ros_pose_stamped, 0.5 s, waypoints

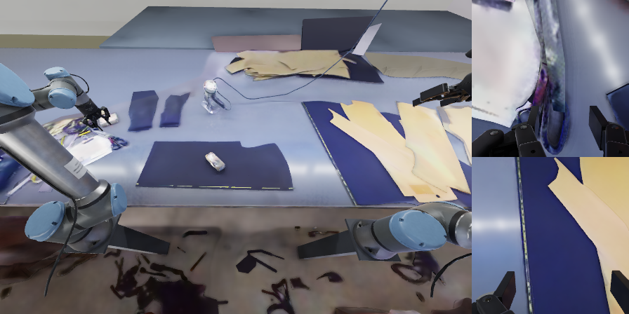R 368 -671 428, 47 -2 -88, -1 -100 1, 87. L 546 762 109, 0 1 -100, 89 -45 0, 50. Camera -112 -14 770, 57 1 -82, 2 -100 1
right_pose: {position: {x: 0.3685, y: -0.6712, z: 0.4281}, orientation: {x: 0.970, y: -0.004, z: 0.242, w: 0.008}}
right_gripper: {position: 0.0874}
left_pose: {position: {x: 0.5464, y: 0.7622, z: 0.1089}, orientation: {x: -0.851, y: -0.525, z: -0.002, w: 0.002}}
left_gripper: {position: 0.0504}

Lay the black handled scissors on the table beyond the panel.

left_pose: {position: {x: 0.5432, y: 0.7641, z: 0.0243}, orientation: {x: -0.851, y: -0.526, z: -0.002, w: 0.002}}
left_gripper: {position: 0.0496}
